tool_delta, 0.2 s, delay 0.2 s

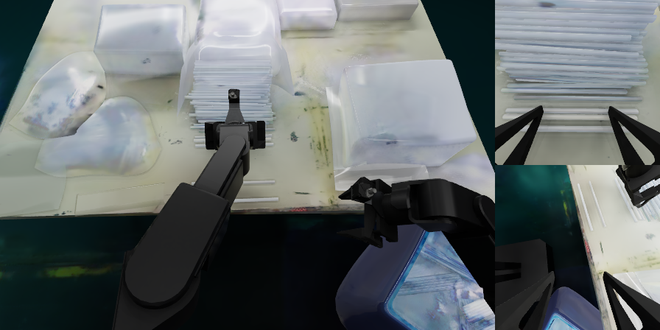R 207 567 158, -63 77 11, 17 0 99, 74. L -21 649 400, -2 82 57, 100 0 4, 100. Camera 1280, 1 90 43, 100 -2 0

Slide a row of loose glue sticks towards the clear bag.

R500500500500500500501 L487498489500487500501
